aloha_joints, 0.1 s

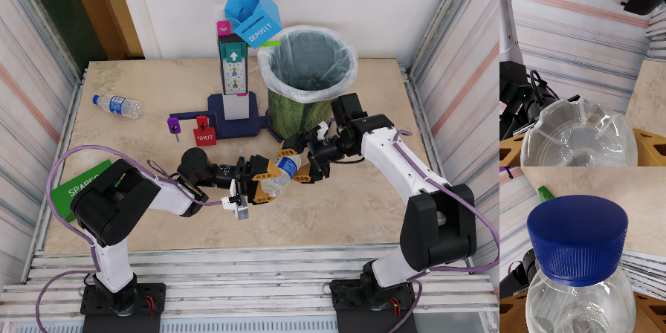R joints 13 87 65 -50 -56 51, 269 -99 199, -2 84 -54, -49 -48 -73, 56. L joints -40 107 40 78 61 65, 214 -68 214, -19 -98 9, -25 -4 -97, 54. Camera -168 -5 967, 49 0 -87, -2 -100 -1
[-0.700, 1.870, 0.706, 1.362, 1.057, 1.130, 0.59, 0.233, 1.522, 1.142, -0.876, -0.969, 0.885, 0.60]

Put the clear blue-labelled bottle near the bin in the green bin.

[-0.700, 1.870, 0.706, 1.362, 1.057, 1.130, 0.55, 0.233, 1.522, 1.142, -0.876, -0.968, 0.884, 0.57]
